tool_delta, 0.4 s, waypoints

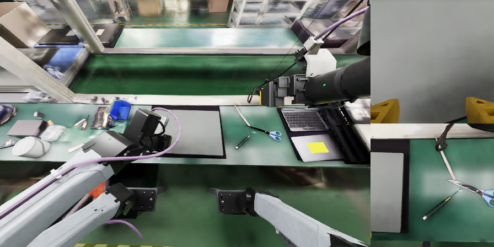R 270 258 207, -1 89 46, 100 2 -1, 93. L -112 461 168, 18 88 44, 95 -4 -31, 51. Camera 561, -2 89 46, 100 2 0

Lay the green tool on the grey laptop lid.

L479386505511476554499
